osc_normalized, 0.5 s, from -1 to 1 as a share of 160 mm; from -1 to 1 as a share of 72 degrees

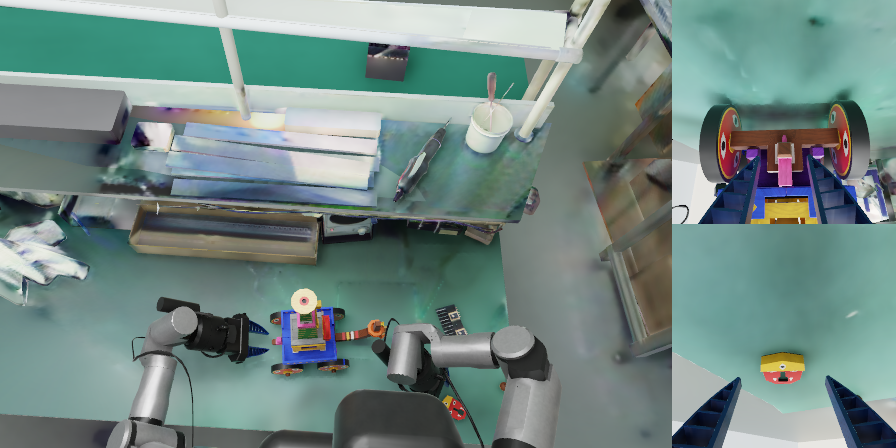R 218 -246 48, -21 -45 -87, 91 -42 1, 72. L 331 235 86, 10 -69 -72, 99 14 0, 39. Camera 57 56 1356, 45 1 -89, 6 -100 2

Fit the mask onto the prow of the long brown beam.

[-0.031, -0.056, -0.104, 0.001, 0.005, 0.000, -0.41, 0.000, 0.000, 0.000, 0.000, 0.000, 0.000, 0.23]
